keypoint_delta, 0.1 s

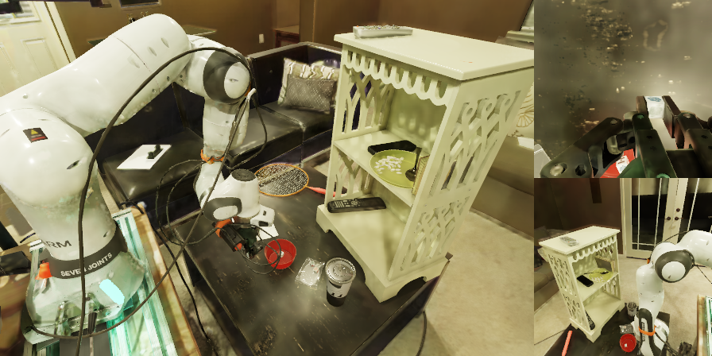R -90 815 674, -1 100 -1, -60 0 80, 16. Camera 895, -2 58 81, 100 4 0

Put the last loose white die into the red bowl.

R500501502491500513510500489
